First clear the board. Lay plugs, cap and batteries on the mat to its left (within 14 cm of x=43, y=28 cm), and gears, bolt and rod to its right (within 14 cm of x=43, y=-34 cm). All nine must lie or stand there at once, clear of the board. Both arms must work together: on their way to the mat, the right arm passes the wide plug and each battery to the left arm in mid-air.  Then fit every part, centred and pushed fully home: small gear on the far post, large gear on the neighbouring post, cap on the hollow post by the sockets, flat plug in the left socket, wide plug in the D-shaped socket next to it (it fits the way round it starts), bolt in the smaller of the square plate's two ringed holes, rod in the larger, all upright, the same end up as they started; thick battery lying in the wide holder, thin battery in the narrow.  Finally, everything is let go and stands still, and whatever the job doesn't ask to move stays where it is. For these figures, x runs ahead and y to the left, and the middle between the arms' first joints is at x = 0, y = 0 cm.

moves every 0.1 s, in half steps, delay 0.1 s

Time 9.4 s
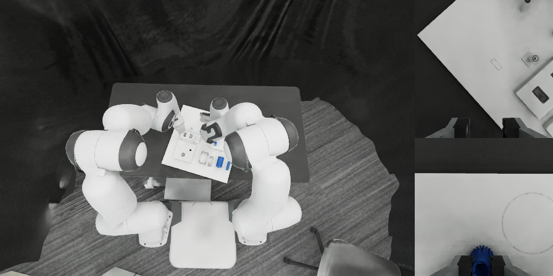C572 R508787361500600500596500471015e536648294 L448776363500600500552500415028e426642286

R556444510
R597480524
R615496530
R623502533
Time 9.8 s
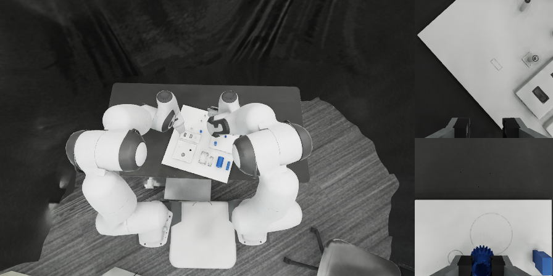C572 R522778364501600500596500471015e542643288 L448776363500600500552500415028e426642286

R619502534
R607502532
R603502530
R573524523
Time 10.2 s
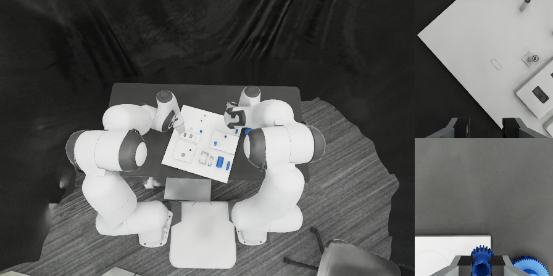C572 R547778370501600500596500471015e550644291 L448776363500600500552500415028e426642286

R545548516
R512562506
R502556504
R500534502
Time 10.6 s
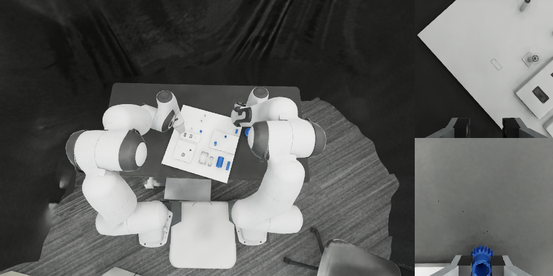C572 R555788373500600500596500471015e554650297 L448776363500600500552500415028e426642286

R500522504
R502510504
hold
hold
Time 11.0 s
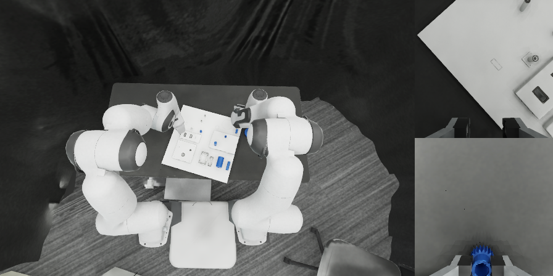C572 R555792373500600500596500471015e554653300 L448776363500600500552500415028e426642286

hold
R500500500500498500514
R500500500500498500512
R500500500500500500512
hold
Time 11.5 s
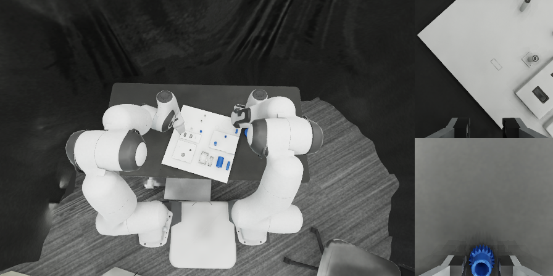C572 R555792373500600500596500472027e554653300 L448776363500600500552500415028e426642286

hold
hold
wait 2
R500474500
R500448500
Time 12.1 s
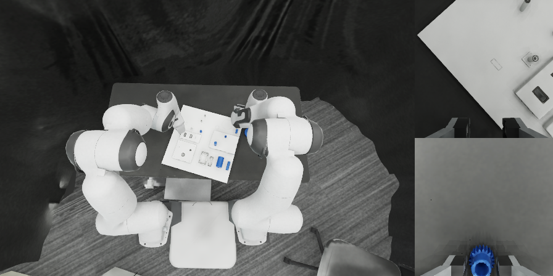C572 R555791373500600500596500472025e554652299 L448776363500600500552500415028e426642286

R481432481
R463438463
R430470437
R413488423
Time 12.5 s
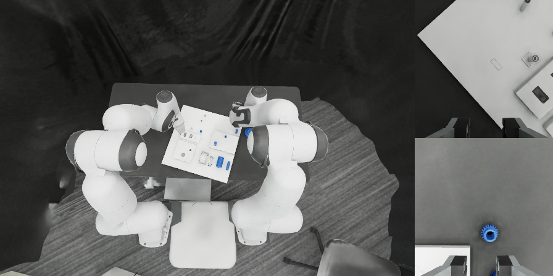C572 R552781371500600500596500472025e552645292 L448776363500600500552500415028e426642286

R403496416
R409494421
R426492433
R436494440
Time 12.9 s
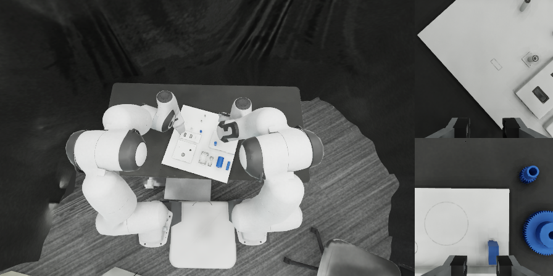C572 R531779353500600500596500472025e545639284 L448776363500600500552500415028e426642286

R450496452
R457496460
R473496475
R483498483
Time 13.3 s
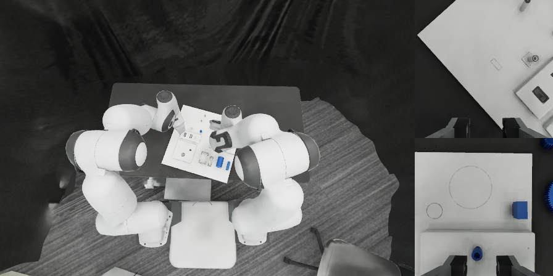C572 R520778344500600500596500472025e541637279 L448776363500600500552500415028e426642286

R494498492
R498498496
hold
hold
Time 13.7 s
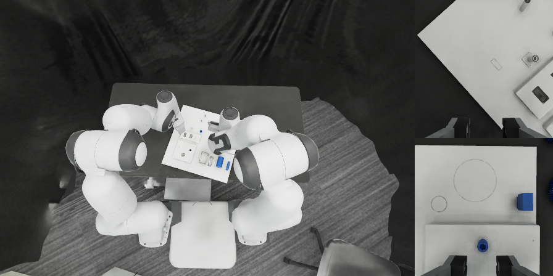C572 R519778343500600500596500472025e541636278 L448776363500600500552500415028e426642286

hold
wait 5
R502518502
R502536506
R502548506
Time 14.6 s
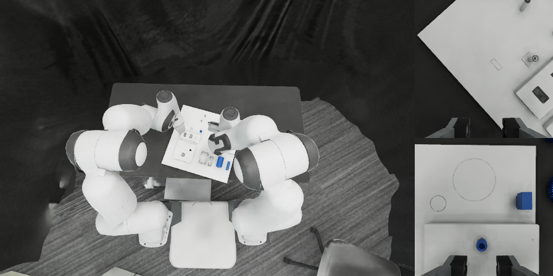C572 R519780343500600500596500472025e541637279 L448776363500600500552500415028e426642286

R500548506
R498530504
R498520504
R500510504
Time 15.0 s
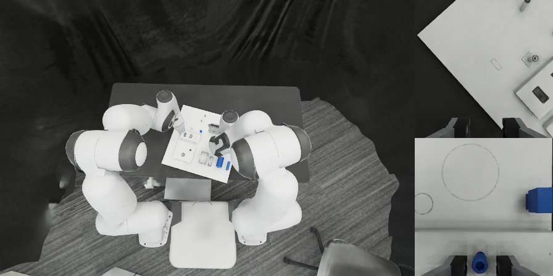C572 R519787343500600500596500472025e539641286 L448776363500600500552500415028e426642286

R500506502
R498502502500500500475
R498502502500500500475
R500502502500500500488
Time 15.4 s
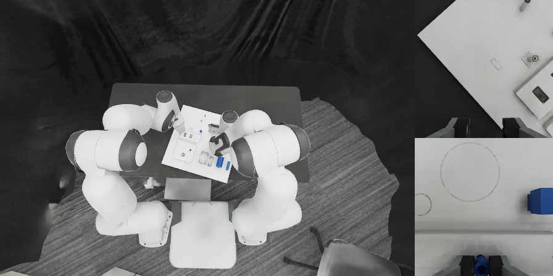C572 R519788343500600500596500472012e539642287 L448776363500600500552500415028e426642286

R500502502500500500489
R500494502500500500489
R500486502
R500476502
R500468502
R504448498
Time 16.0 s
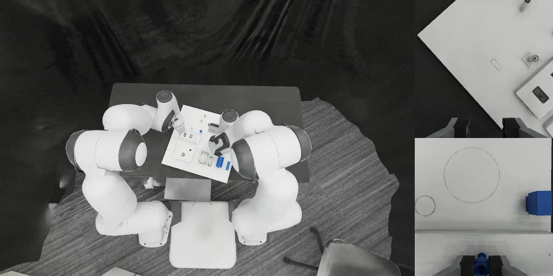C572 R519786344500600500596500472012e539641286 L448776363500600500552500415028e426642286

R508434494
R545448482
R579478471
R611508462
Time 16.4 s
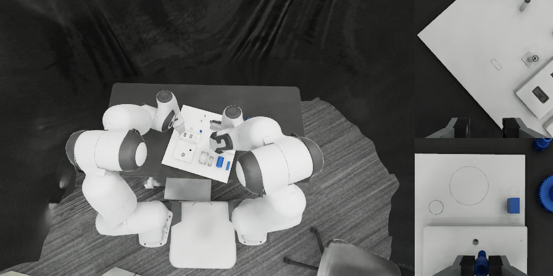C572 R524775342500600500596500471011e543635275 L448776363500600500552500415028e426642286

R617508462
R589522469
R561542478
R520560491
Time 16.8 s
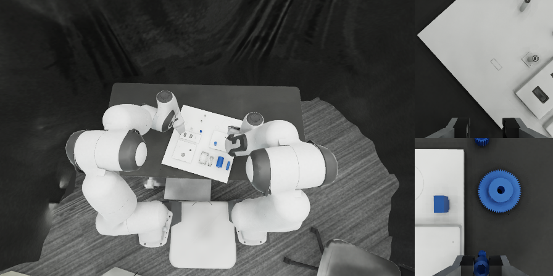C572 R545779336500600500596500471011e549634275 L448776363500600500552500415028e426642286

R506560498
R498540502
R500524502
R500508500
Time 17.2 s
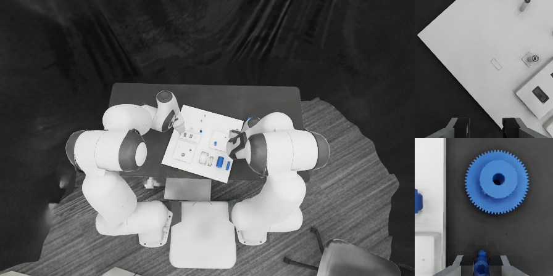C572 R547790335500600500596500472011e549640285 L448776363500600500552500415028e426642286

hold
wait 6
R500502498500500500514
R500502498500500500512
R500502498500500500512
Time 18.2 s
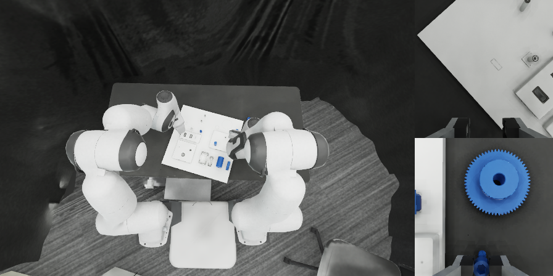C572 R547790335500600500596500472012e549640286 L448776363500600500552500415028e426642286

hold
hold
hold
hold
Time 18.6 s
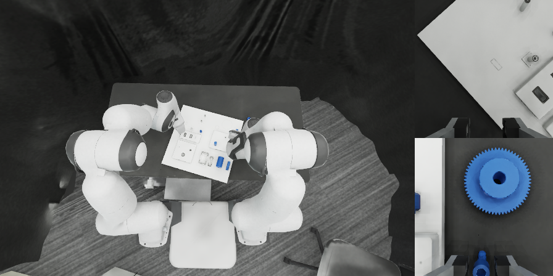C572 R547790335500600500596500472022e549640285 L448776363500600500552500415028e426642286

hold
R500474500
R500448500
R490420498
R478414495
R436446492498500500510
